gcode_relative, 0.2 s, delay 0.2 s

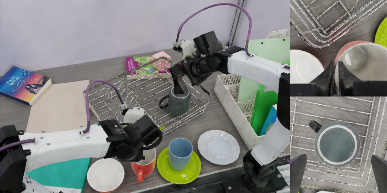R 356 -179 168, 59 35 -73, 51 -86 0, 93. L 150 66 118, 63 -18 -75, -28 -96 -1, 6. Camera -348 148 890, 67 -17 -72, -24 -97 0

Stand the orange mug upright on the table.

T1 G91 G1 X5.1 Y2.3 Z-18.3
T2 G91 G1 X-0.2 Y-0.3 Z-8.5 A0.2 B0.1 C0.0 S0.0
